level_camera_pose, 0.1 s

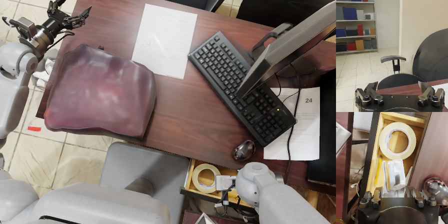R 251 922 -100, 14 98 -10, 1 10 100, 49. L -305 813 520, 48 30 83, 87 -1 -50, 88. Camera 1135, 0 99 16, 100 0 0
R563730225514598490501510600049 L424703380548530583587499450088

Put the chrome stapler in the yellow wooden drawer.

R569732218513599492504507600006
